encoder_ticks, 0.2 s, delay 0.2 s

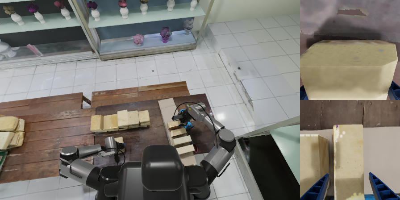R joints -69 -68 71 -78 73 -68 10, 409 -237 148, -7 31 -95, 98 21 0, 58. L joints -44 80 -84 -126 -137 -55 2, 223 299 36, 7 2 -100, -23 97 0, 90. Camera 74 8 1259, 45 0 -89, -2 -100 -1
1265,1280,2858,1157,2881,1269,2163,58,1545,2953,1091,611,492,1422,2073,90

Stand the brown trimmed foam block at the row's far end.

1265,1279,2858,1157,2881,1269,2163,57,1534,2967,1097,591,503,1413,2072,49
